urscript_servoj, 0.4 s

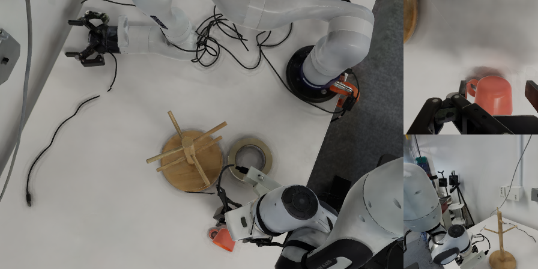R joints -44 36 36 -146 -8 185 -91, 483 36 36, 22 31 -92, -97 14 -19, 76. Camera 573 24 1252, 6 -15 -99, -92 -40 0
servoj([-0.7747, 0.6297, 0.6338, -2.5559, -0.1410, 3.2266, -1.5824])
rq_move(32)

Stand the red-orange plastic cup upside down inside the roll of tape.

servoj([-1.1416, 0.9223, 0.8513, -2.3859, -0.1954, 2.8800, -1.7864])
rq_move(33)
